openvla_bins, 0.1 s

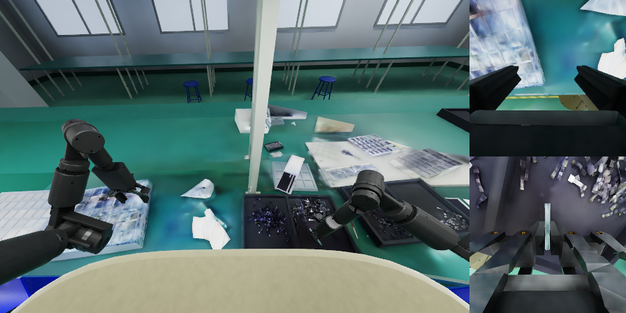R 347 337 674, 1 66 75, 93 -29 24, 7. L -402 183 646, 4 74 67, 100 -3 -3, 78. Base. Camera 746, -3 -73 -68

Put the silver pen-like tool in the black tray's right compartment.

129 132 129 127 129 128 67 128 128 128 128 128 128 255 128 128 128
